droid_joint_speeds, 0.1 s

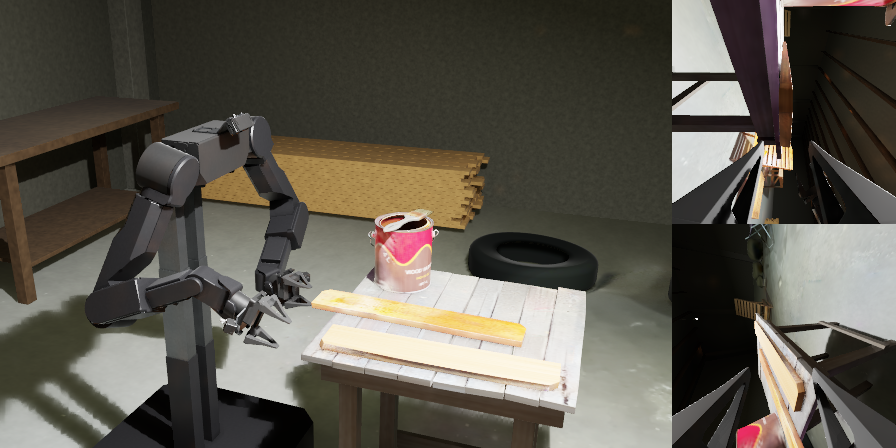R joints 16 22 -9 -128 -114 -48 -5, 465 -303 99, 91 -1 -42, -42 -8 -90, 71. L joints 7 -33 -82 98 102 -24 62, 373 58 15, 96 -28 0, 0 1 100, 51. Torso joints 60. Base. Camera 1118 -1585 888, -35 87 -34, 93 37 0

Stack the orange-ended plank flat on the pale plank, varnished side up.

[0.00, 0.00, 0.00, 0.03, 0.00, 0.01, 0.01, 0.29, 0.00, 0.00, 0.00, 0.00, 0.00, 0.00, 0.00, 0.49, 0.000, 0.000, 0.000, 0.00]
